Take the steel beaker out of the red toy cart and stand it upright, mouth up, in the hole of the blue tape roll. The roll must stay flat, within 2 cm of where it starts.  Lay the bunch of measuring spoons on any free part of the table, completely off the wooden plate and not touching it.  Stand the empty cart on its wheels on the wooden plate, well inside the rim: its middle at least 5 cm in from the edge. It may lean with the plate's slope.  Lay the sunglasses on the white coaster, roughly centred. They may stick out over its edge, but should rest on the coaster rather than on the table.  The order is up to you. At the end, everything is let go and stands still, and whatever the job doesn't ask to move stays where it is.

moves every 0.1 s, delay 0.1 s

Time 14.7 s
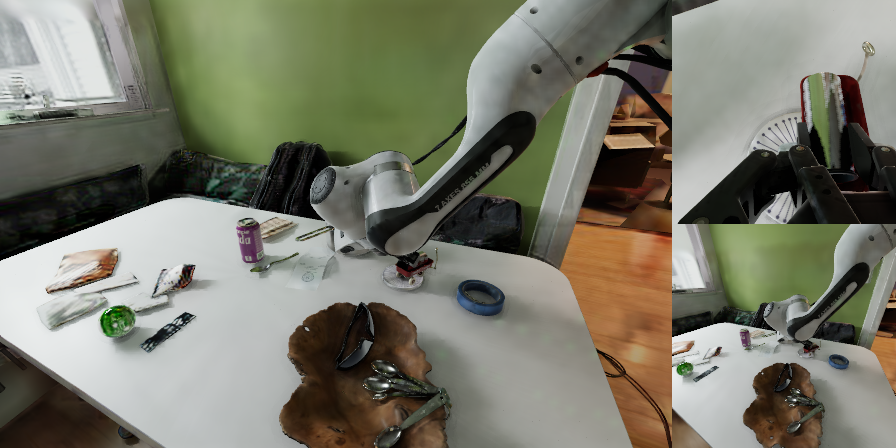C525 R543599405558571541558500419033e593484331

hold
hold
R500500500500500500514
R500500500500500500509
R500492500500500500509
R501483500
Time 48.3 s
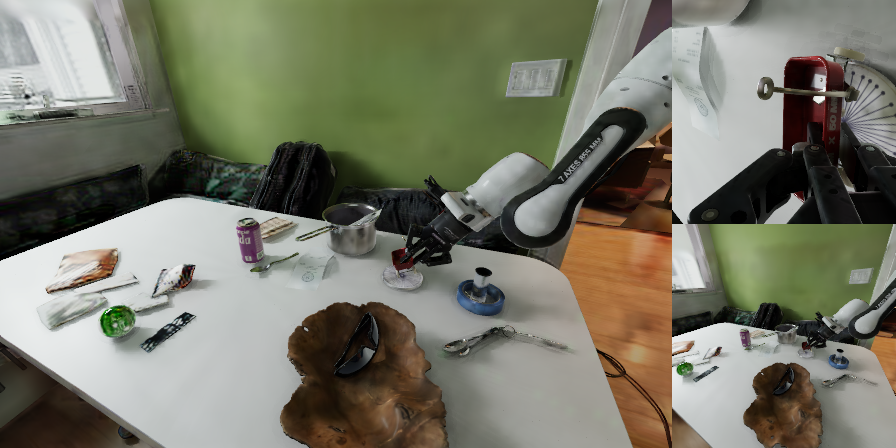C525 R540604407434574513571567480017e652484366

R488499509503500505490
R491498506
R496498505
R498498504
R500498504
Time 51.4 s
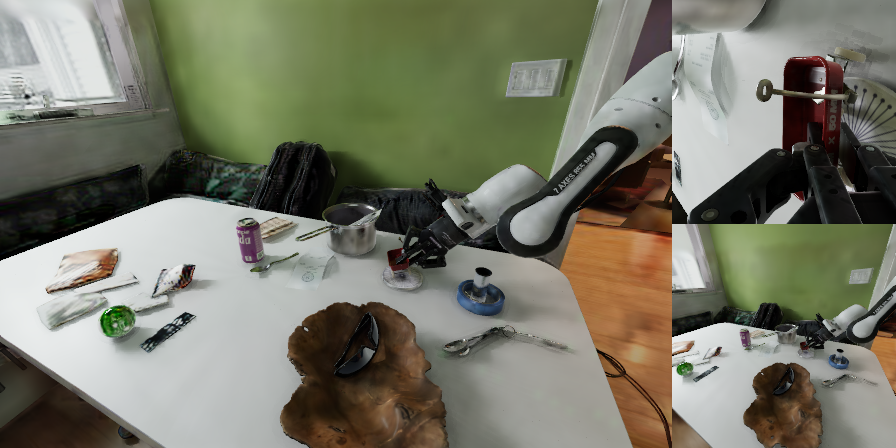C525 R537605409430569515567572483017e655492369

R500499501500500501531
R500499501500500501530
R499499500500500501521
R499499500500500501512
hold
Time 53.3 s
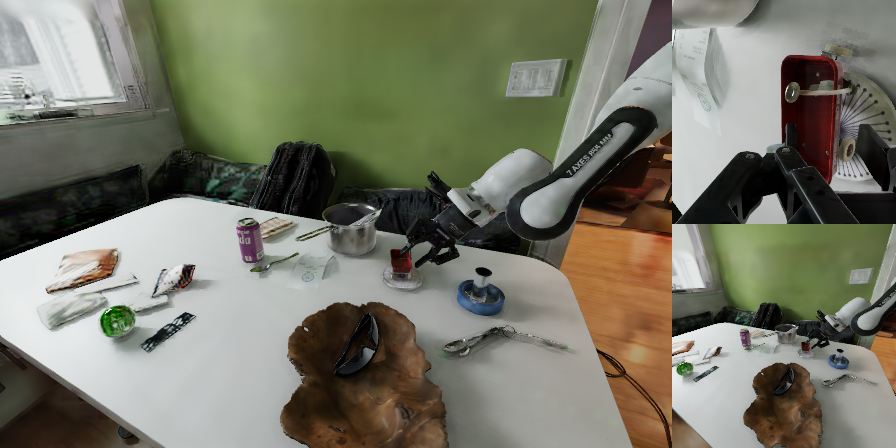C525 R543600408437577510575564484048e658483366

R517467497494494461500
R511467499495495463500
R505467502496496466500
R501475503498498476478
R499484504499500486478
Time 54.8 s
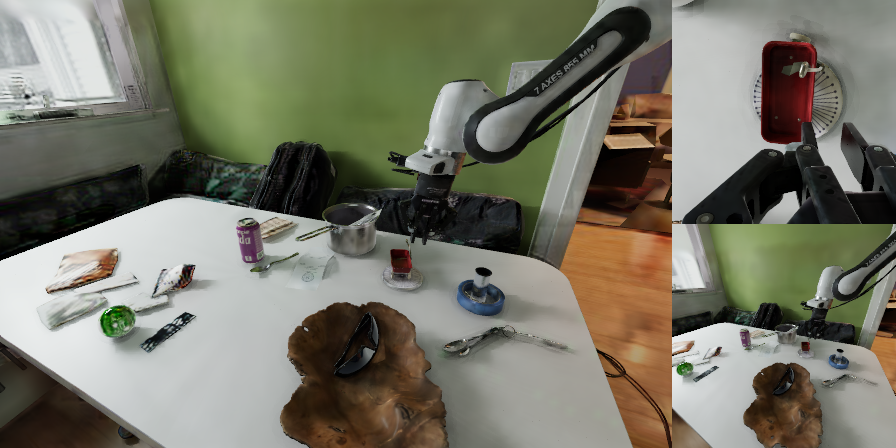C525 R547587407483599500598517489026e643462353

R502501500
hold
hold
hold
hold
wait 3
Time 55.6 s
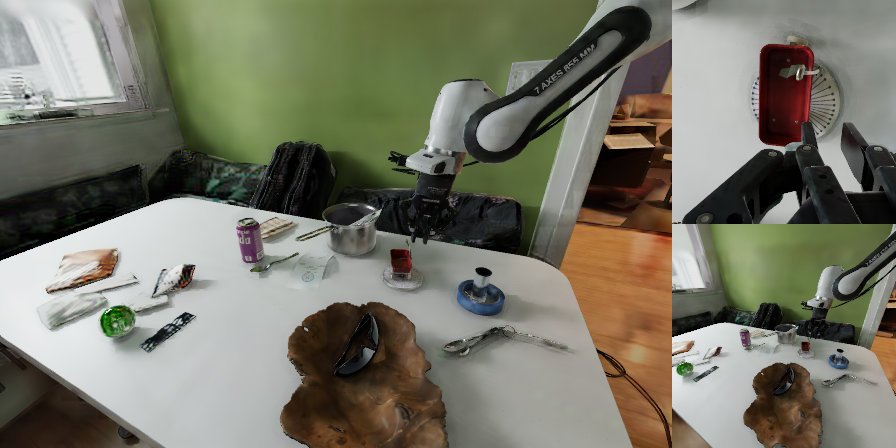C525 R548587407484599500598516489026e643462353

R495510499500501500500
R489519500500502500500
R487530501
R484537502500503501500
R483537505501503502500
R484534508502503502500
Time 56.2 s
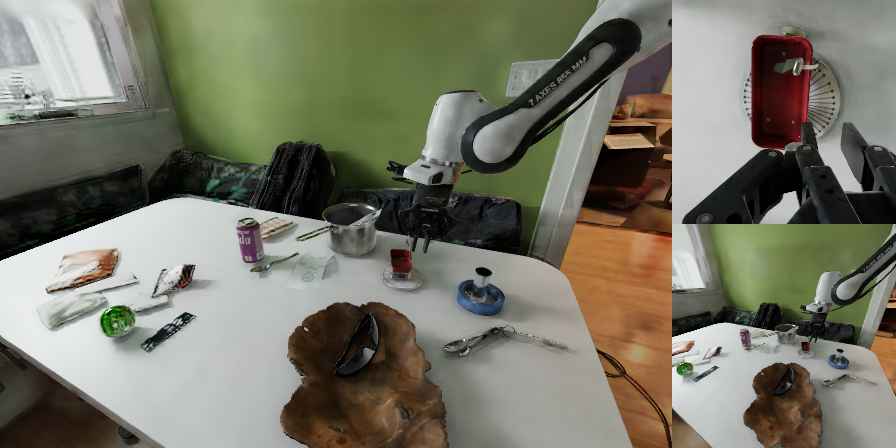C525 R547593405486599498598514489026e641464354

R486528510502503502500
R487523510502502502500
R488516510502502502500
R489511509503502502500
R490508509503502502500
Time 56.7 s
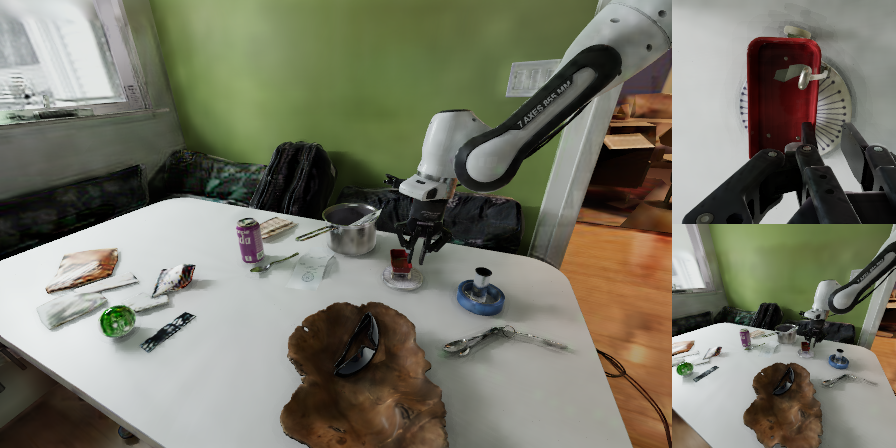C525 R546601405485599497598514488026e638469357

R490506508503502502500
R491506507503502502500
R491506507503501502500
R492507505502501501474
R495506504501501501474
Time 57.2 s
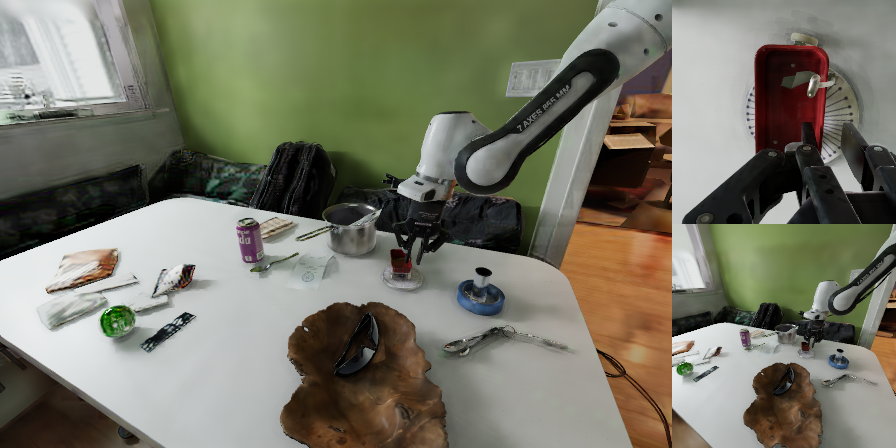C525 R544602406484599500598516488024e637470357

R497503503500501501477
R499501502500500500488
hold
hold
R501499499
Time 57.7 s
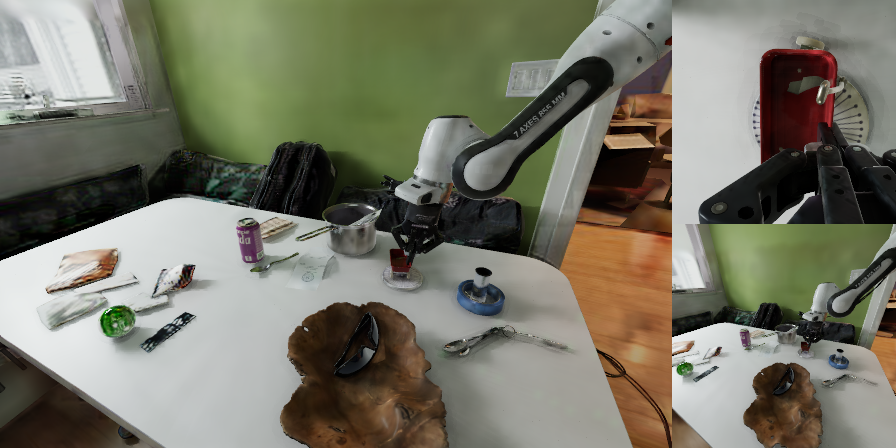C525 R543603407483599500598517487003e637472358

R501499499
R501499499
R501499499
R501499499
R501499499
R502499499
R502499499
R502499499
R502499499
R502499499
R502499499
R501499499
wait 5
R501486500
R501473500
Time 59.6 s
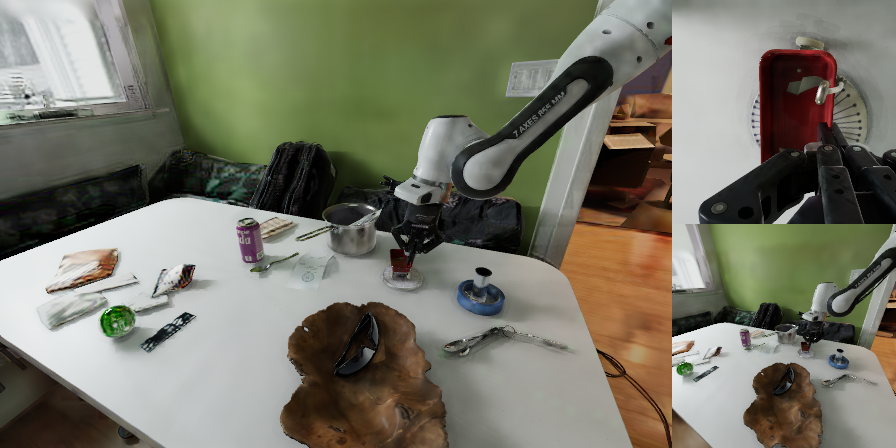C525 R543603407484599500598516487003e637472358

R494458483500503500497
R489448465500505500497
R483452441500509499497
R482460425500512498497
R482470417500515497497
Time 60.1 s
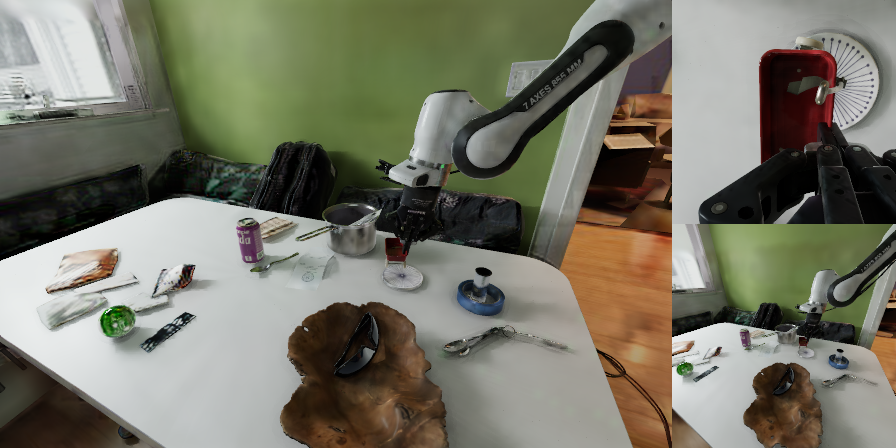C525 R537590399484599501598516485003e636464352

R481477416501517497497
R479481417502518498497
R477484420502519499497
R476487422502520499497
R476490424502520500497
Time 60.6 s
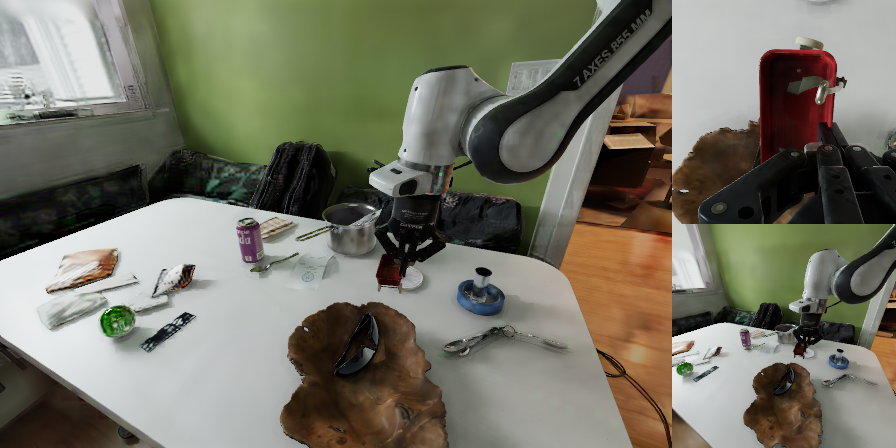C525 R528583366491600504595510469003e628452337

R475494425502520500497
R475497425502519500497
R475502428502518499497
R476506431502517499497
R479511443502515499497
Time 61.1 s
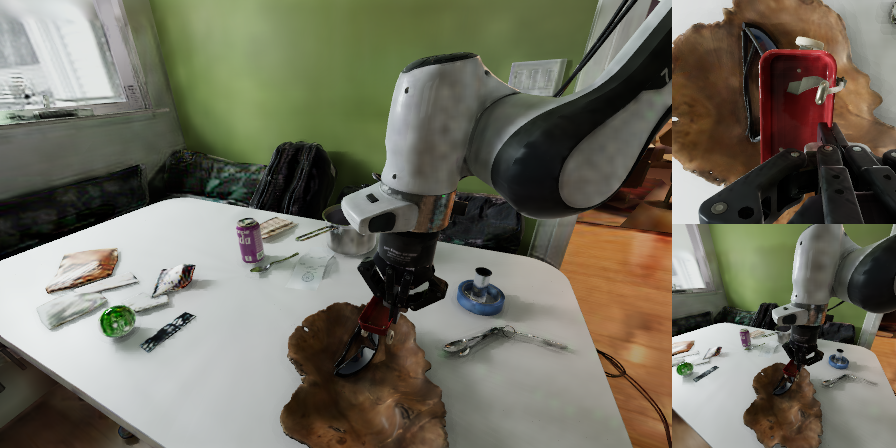C525 R519582335495600506587508450003e618448325

R479515453502513499497
R481520467502510500497
R481526475501509500497
R484530485500507500497
R486532491500505500497
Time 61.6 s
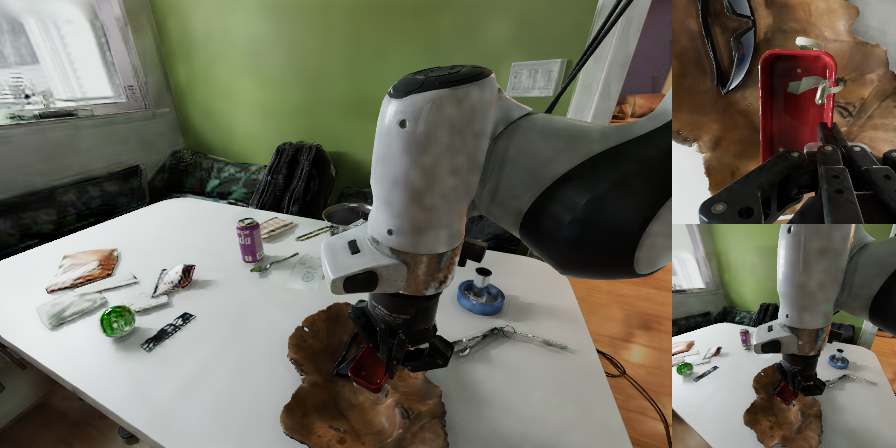C525 R515587317498600510580507441003e611450318

R488530497500504501497
R489527499500503501497
R489523499499502502497
R488520499499502503497
R488517498499502503497
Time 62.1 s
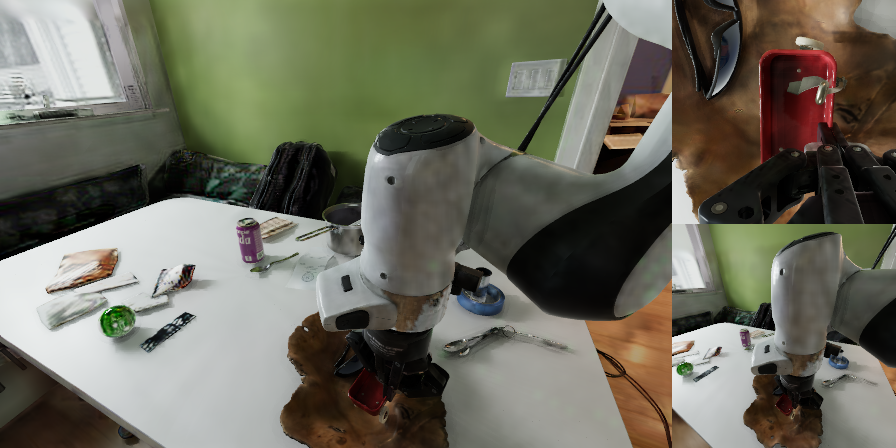C525 R515595316500599510579506439003e606455319

R488516498499502504497
R488513497499502504497
R488510497499502504497
R488508497499501504498
R488507497499501504498
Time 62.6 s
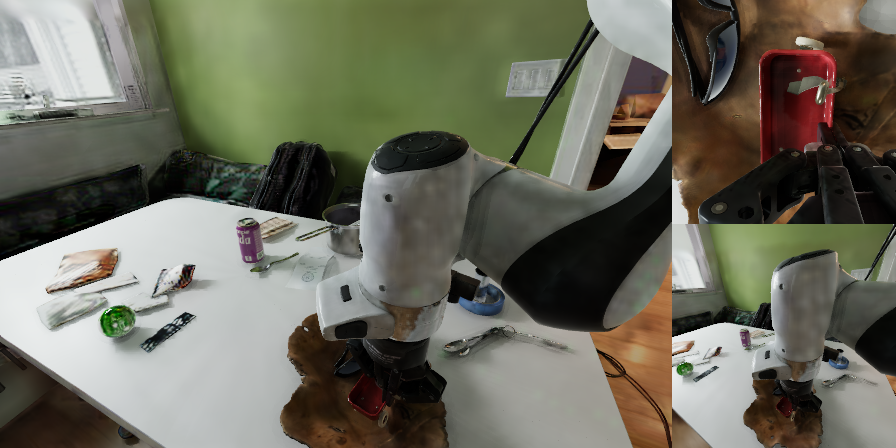C525 R515598316501599511579506439003e604457320

R489507496498501504498
R489507496498501503498
R491507497499501503497
R494505498
R496503499
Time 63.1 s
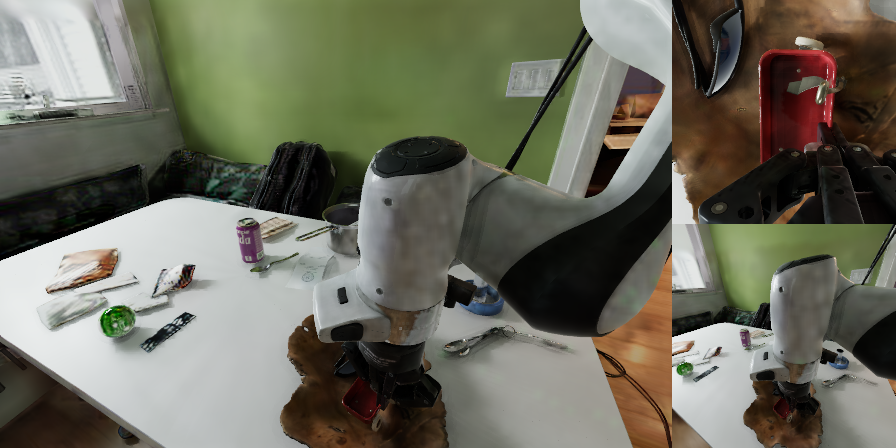C525 R512599316498600510578508438003e603458320

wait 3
R502499500
R502499500
R502499500
R502499500
R502499500
R502499500
R502499500
R502499500
R502499500
R502499500
R502499500
R502499500
R502499500
R502499500500500499523
R502499500500500499524
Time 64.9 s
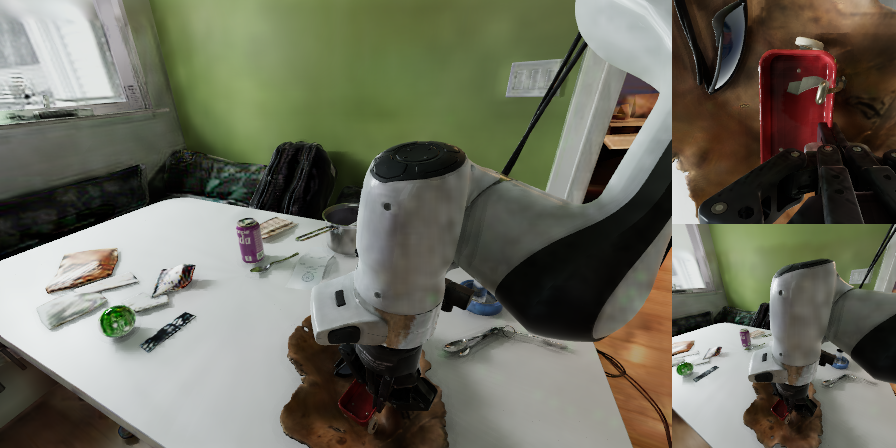C525 R511600315497600510578508438004e603459320

R502499500500500499521
R501499501500500499512
hold
hold
hold
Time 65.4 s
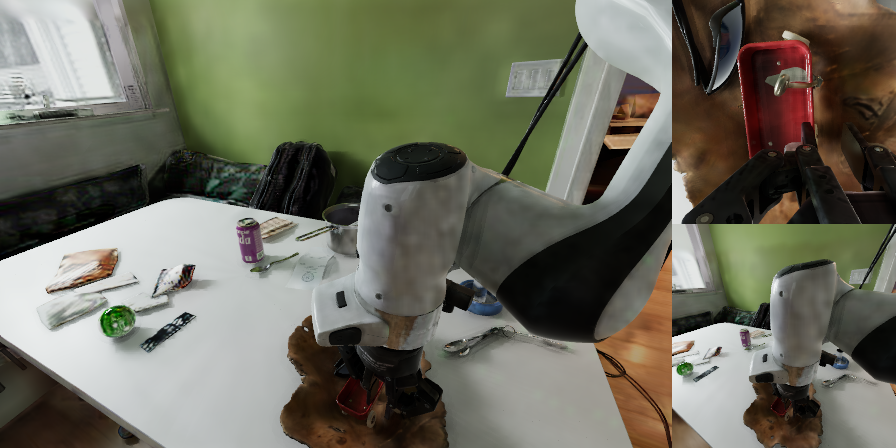C525 R512600315497600509578508438026e603459320

hold
hold
hold
hold
hold
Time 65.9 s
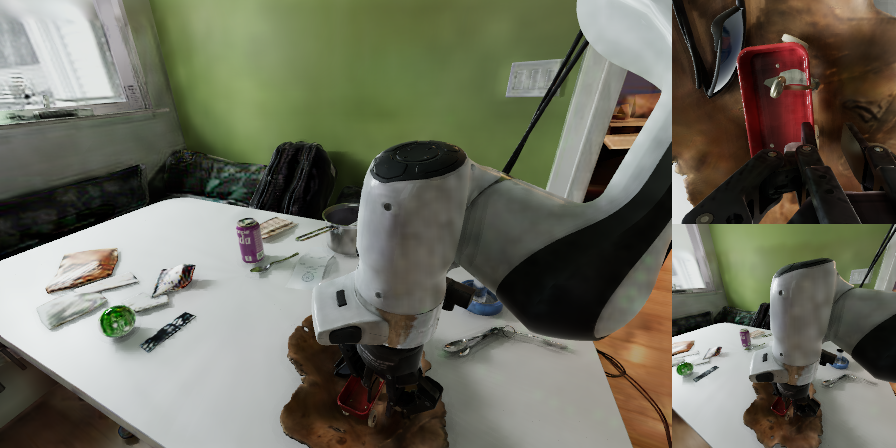C525 R512599316498599510578508438026e603458320

R499488499
R499476499
R496455508499499498500
R495439517499497496500
R489443540498495491500
R484454558497493487500
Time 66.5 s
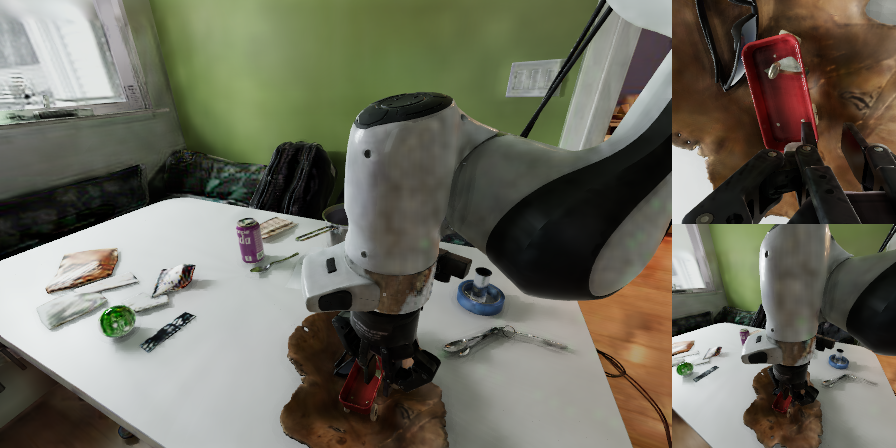C525 R511588318501600509579505438026e606455320

R479481570495492484500
R475506574493491483500
R476532556492493486540
R479549539492495490540
R483546518494497494540
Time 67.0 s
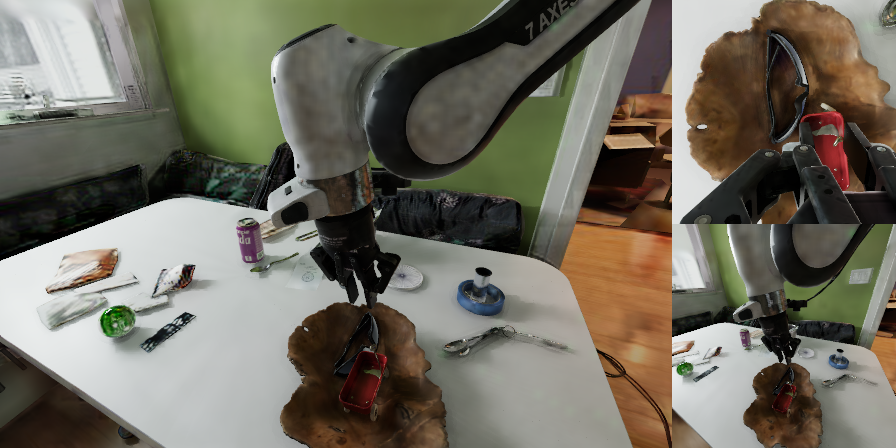C525 R507577342519598508584488446034e604460325

R486534507497498497532
R488518503499499498523
R490508504501499499513
R492505506
R494507506
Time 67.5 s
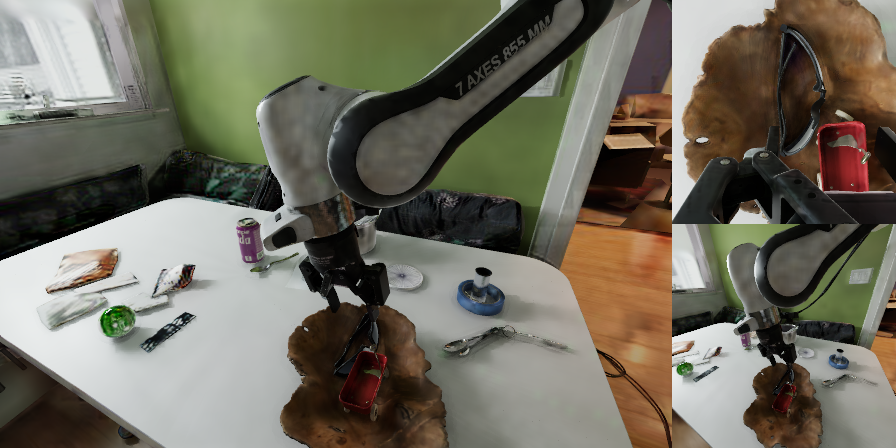C525 R505585344523597504584482448070e598470328

R496509506
R498509505
R498507504
R499503502
hold
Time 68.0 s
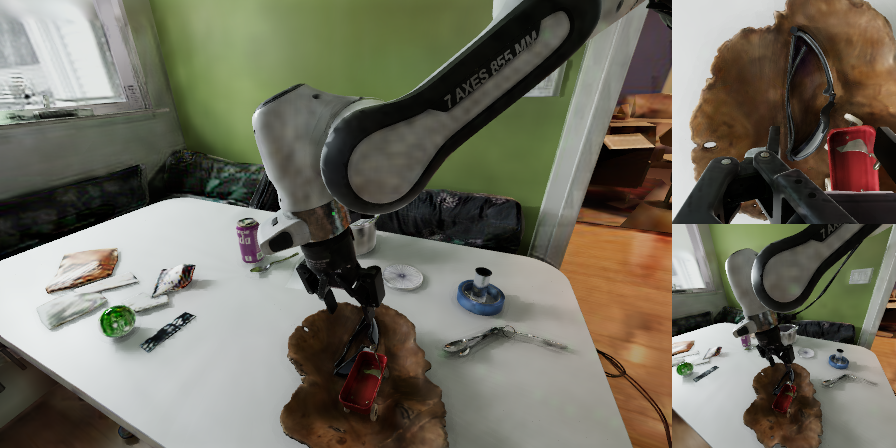C525 R504587345524597504584482449070e597472328

R500497500
R500497499
R501498499
R502498499
R502498500
R502498500
R504508502
R507517505501501501500
R510531506
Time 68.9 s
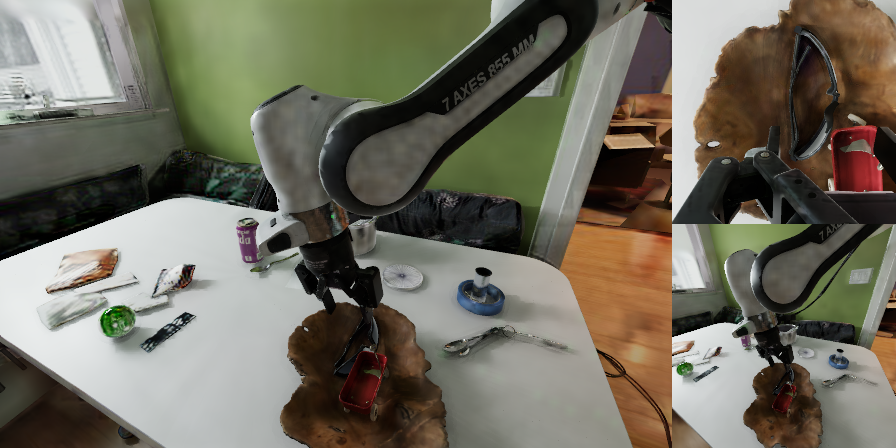C525 R503588346524597505584482449070e597473328

R511544506
R509547503
R507545501500502502500
R504536500500502503500
R502529499500502503500
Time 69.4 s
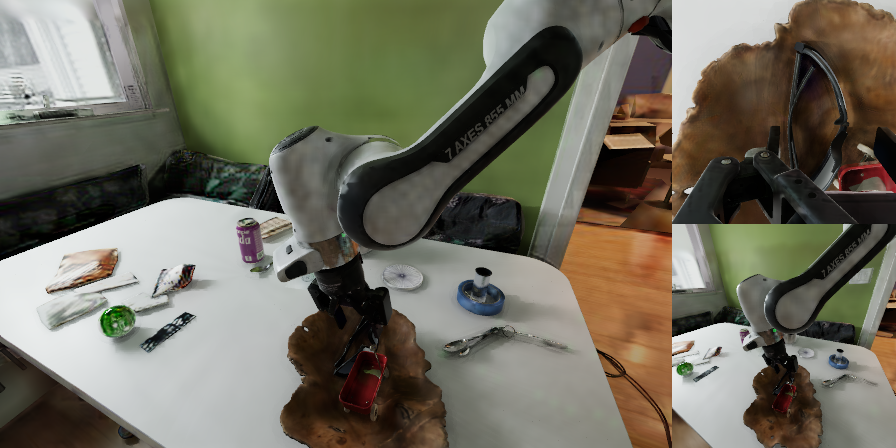C525 R508600348525597506584481449070e596476330

R500522499500502503500
R500518498500502503500
R498513498500502503500
R498510498500502503500
R498508498500502503500
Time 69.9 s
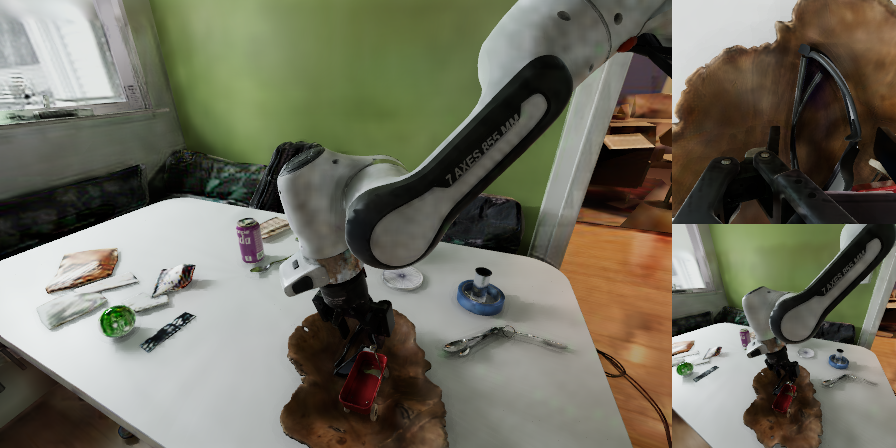C525 R509606349525597506584481450070e595479331

R498507498500502503500
R498507498500502503500
R498507498500502502500
R499506499500502502460
R499504499500502501460
R500503499500501501460
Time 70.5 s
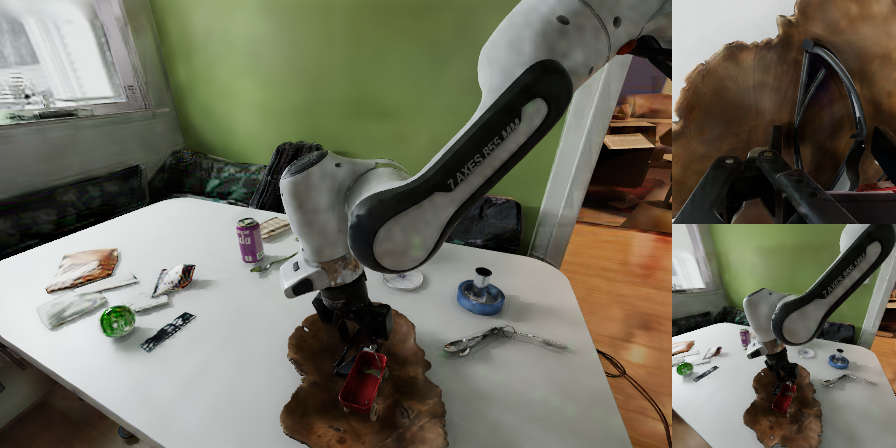C525 R508607348523597506584483448062e595479331

R501503499500501500460
R501502500500500500460
R501502500500500500460
R501502500500500500460
R501502500
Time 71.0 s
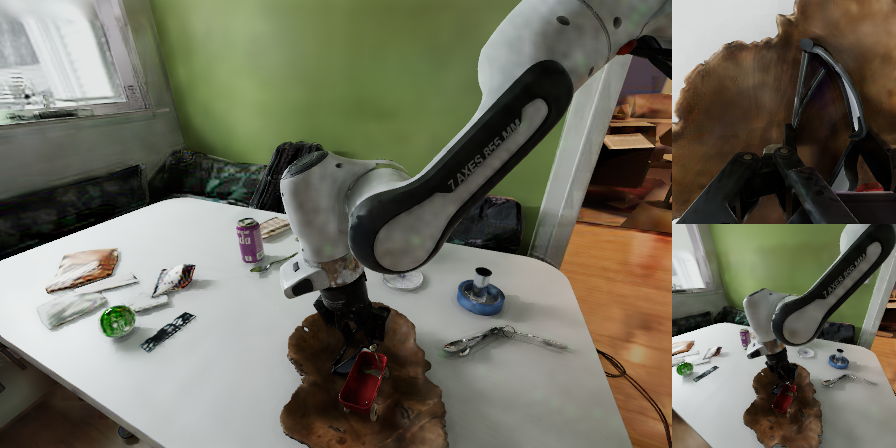C525 R508607348523597506584483448050e595479331

R501502500
R501502500
R501502500
R501502500
R501502500
R501502500
R501502500
R501502500
R501502500
R501502500
R501502500
R499491505
R497480511
R499462526499500501490
R501445540
R514442554496499501490
R528445560493499501490
R540458561491499501490
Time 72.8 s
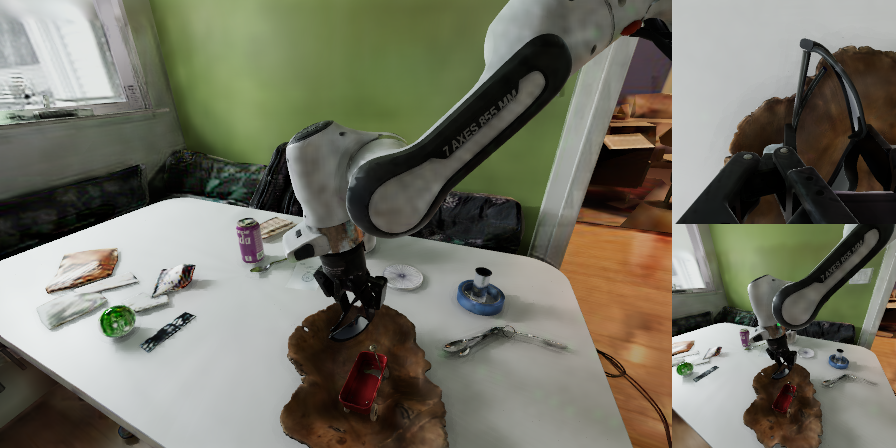C525 R508597361520598507584487447050e599475334

R548470560489499501490
R552481556489499501490
R552488553488498502490
R547495548489498503490
R543500544490498503490
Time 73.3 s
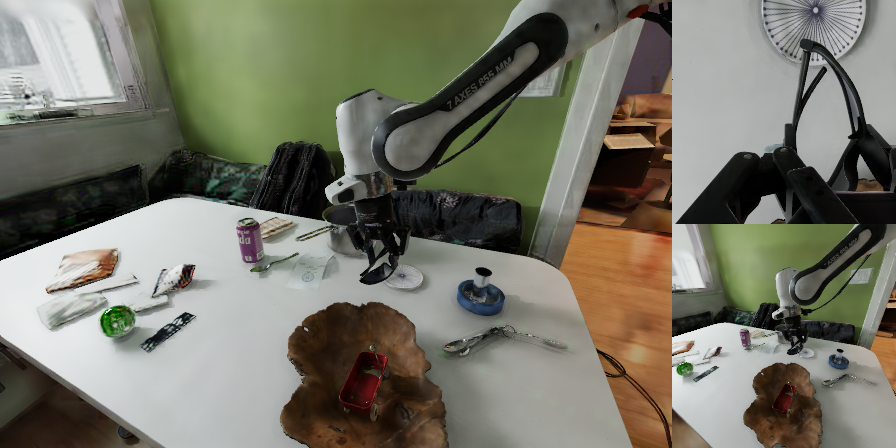C525 R526591389518598499583484447050e611472344

R533507535491498504490
R524515528492498504490
R514521519493498504490
R506524513493498504490
R498523507494498503490
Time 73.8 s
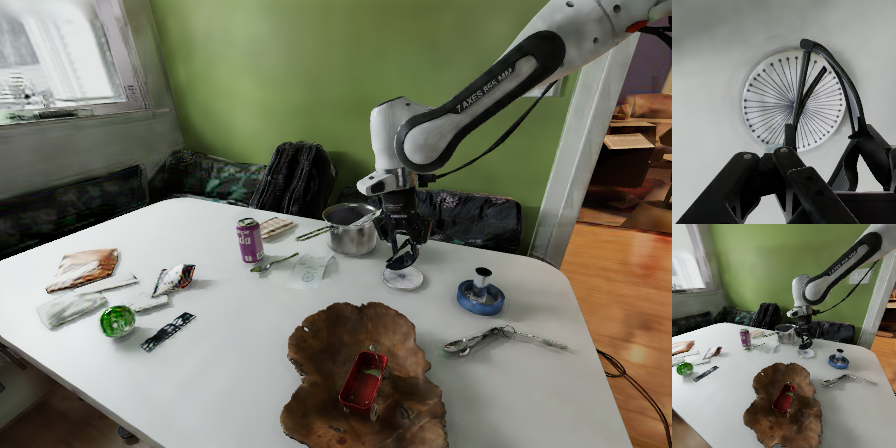C525 R541596404516598493584482448050e619474351

R493520504495498503490
R490516502496498503490
R490513502497498503490
R490510502497498502490
R491508502498498502490
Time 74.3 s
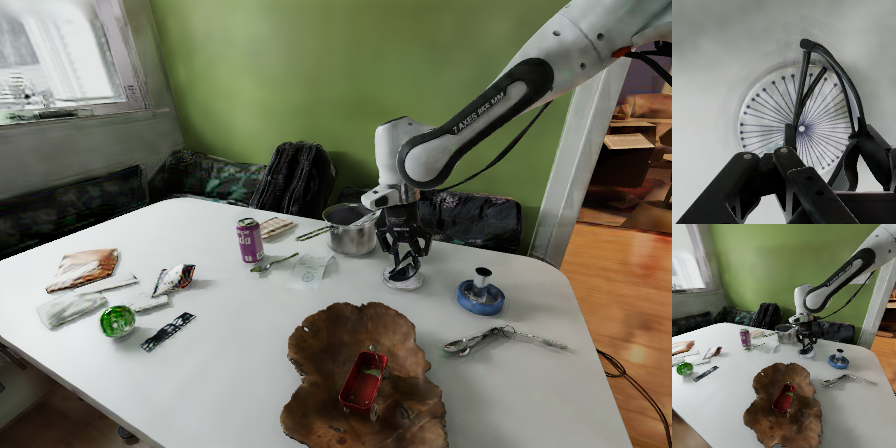C525 R542605405515598490584482449050e618479354

R491506503
R491504503
R491501503
R491498503
R492496503
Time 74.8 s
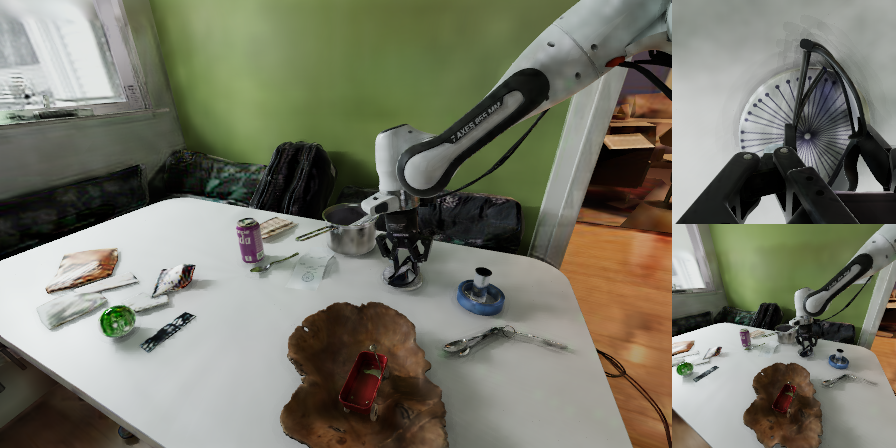C525 R542609405514598489584482449050e618482354

R492497503
R493497503
R493497502
R495498500
R498498499
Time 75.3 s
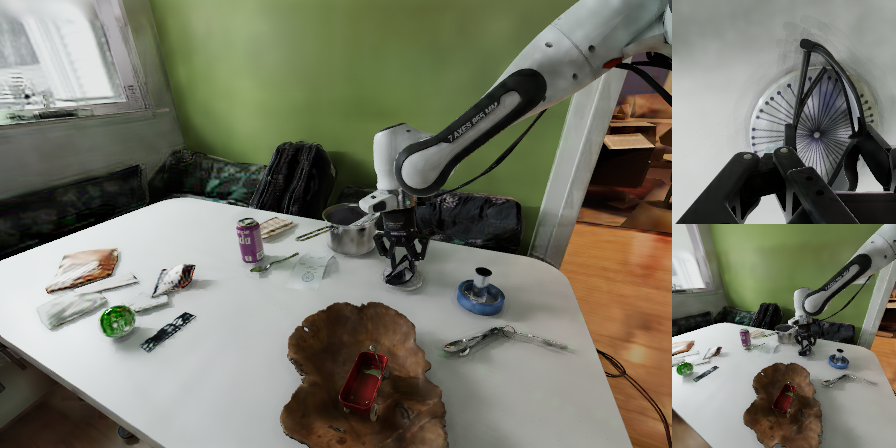C525 R540608406513599490585484450050e617482354

R501499498
R503499498
R503499498
R502499499
R501499499
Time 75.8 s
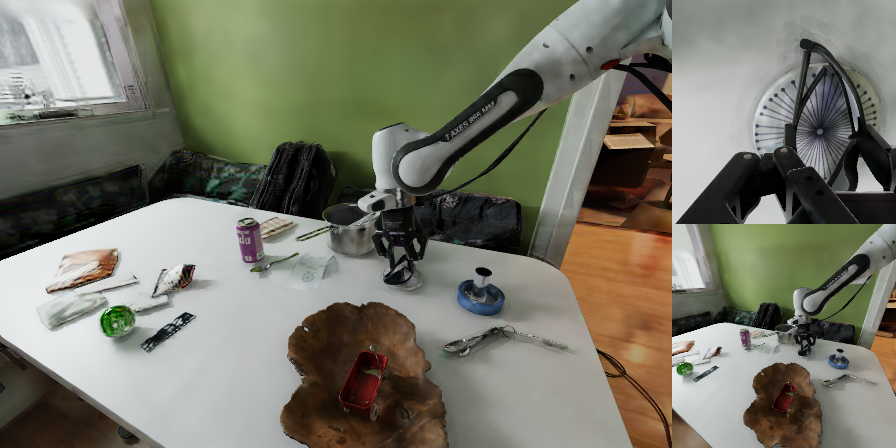C525 R539608406513598488585483451050e617483354

hold
hold
R500499499500501500522
R500499499500501500522
R500499499500500500522
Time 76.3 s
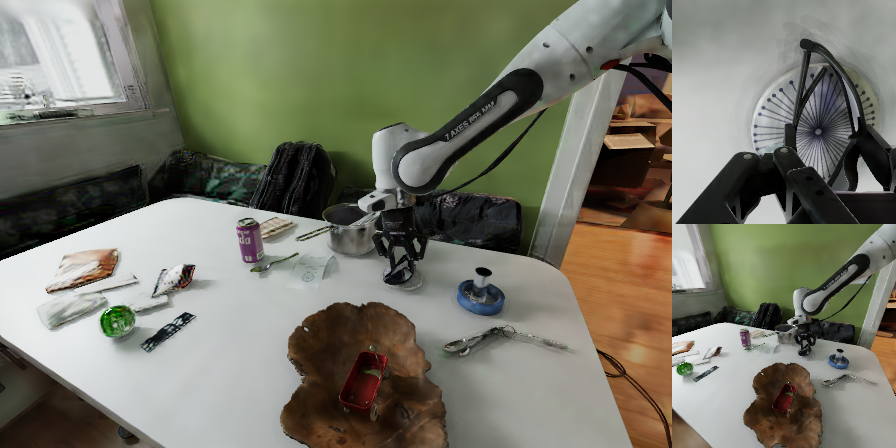C525 R540608406513598488585483451053e617483354

R501499500500500500515
R501499500500500500506
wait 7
R500485500
R500472500
R499445501
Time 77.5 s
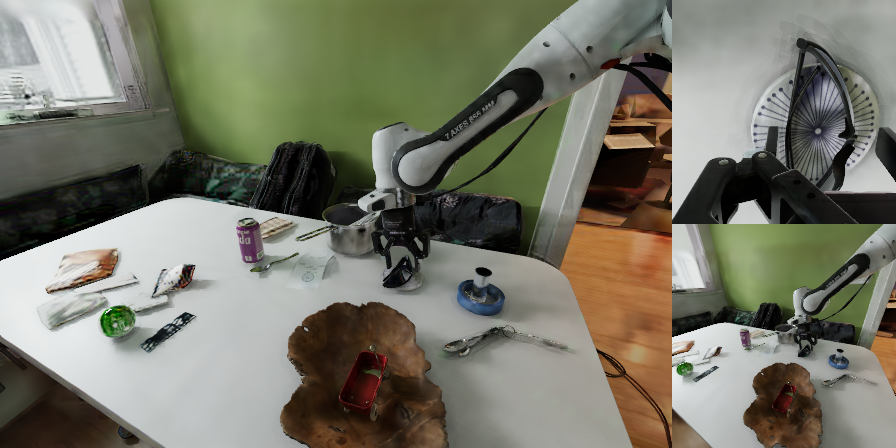C525 R539607406513598488585482450072e617482354

R499424500
R500423500
R502431499
R504459497
R504483496
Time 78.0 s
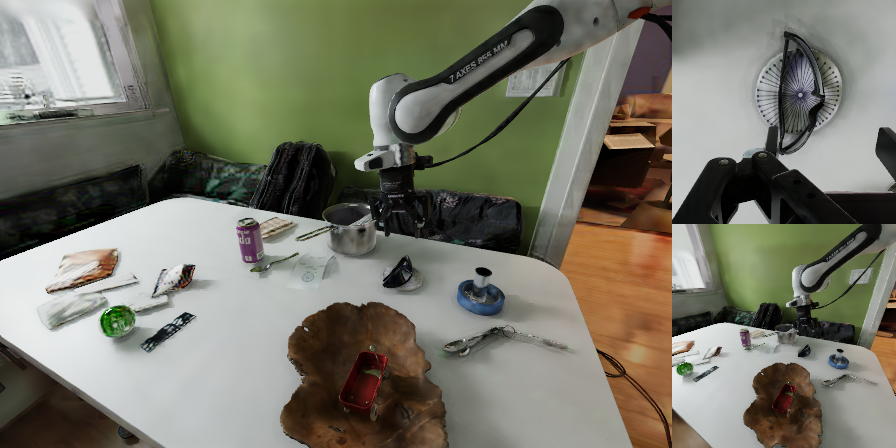C525 R538583407513598489585483450072e619472350

R505499495
R505506495
R504506496
R502504498
R501502499
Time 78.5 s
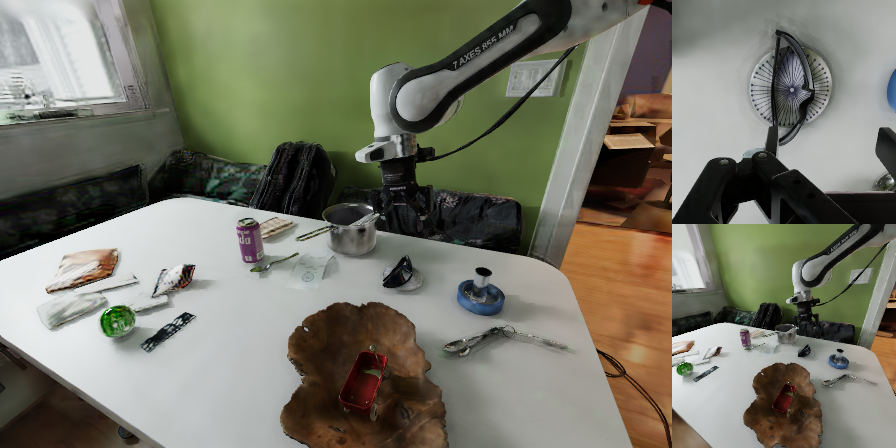C525 R539580406514598488585482450072e620469349

hold
hold
R498500501
R498499501
hold
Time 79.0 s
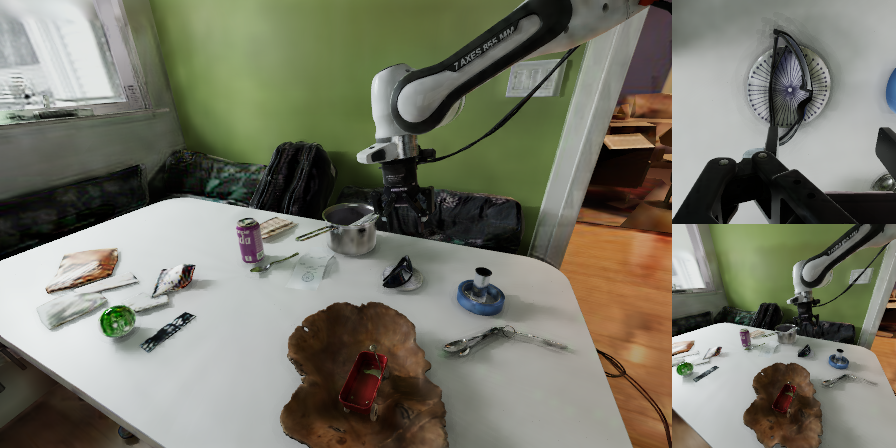C525 R539581406514598488585482451072e620469349

hold
hold
hold
hold
hold
